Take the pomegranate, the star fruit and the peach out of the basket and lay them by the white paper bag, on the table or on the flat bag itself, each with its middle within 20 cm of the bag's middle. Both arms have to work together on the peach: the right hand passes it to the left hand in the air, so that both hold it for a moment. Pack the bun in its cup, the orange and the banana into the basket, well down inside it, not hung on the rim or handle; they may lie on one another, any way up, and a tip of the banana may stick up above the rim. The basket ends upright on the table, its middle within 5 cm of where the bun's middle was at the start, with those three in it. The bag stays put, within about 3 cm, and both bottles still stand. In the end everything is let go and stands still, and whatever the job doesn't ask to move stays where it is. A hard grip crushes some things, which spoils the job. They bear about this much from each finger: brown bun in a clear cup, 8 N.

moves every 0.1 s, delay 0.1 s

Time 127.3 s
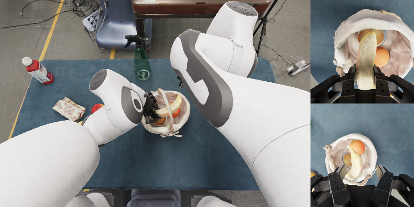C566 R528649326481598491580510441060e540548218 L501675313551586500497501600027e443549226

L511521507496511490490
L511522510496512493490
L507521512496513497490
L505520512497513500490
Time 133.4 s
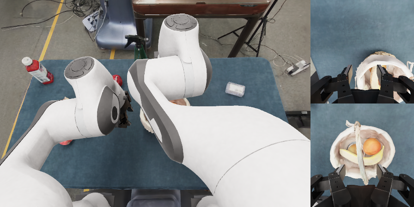C566 R507651323495600497599505511060e538548215 L470660306516599500511498599047e448553196

R505502495503492496500 L496493494
R505502494503492496500 L499495495
R504502494503491496500 L501496496
R505501494503492495500 L502497497
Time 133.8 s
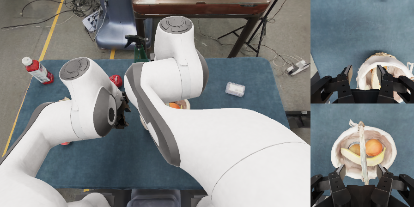C566 R505652322496600498598504518060e538548215 L469659305515599500512498599047e449554194

R507501495503494496500 L502497497
R509500496503496496500 L502497497
R510500496502497496500 L502497498
R510501496502497496500 L501498498
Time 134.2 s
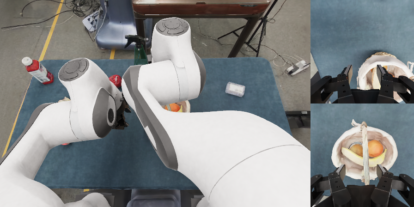C566 R504652322497600499598503521060e538548214 L469659304516599501512497599047e448554193

R510501496502498496500
R509501496501498497500
R506500497
R504499498
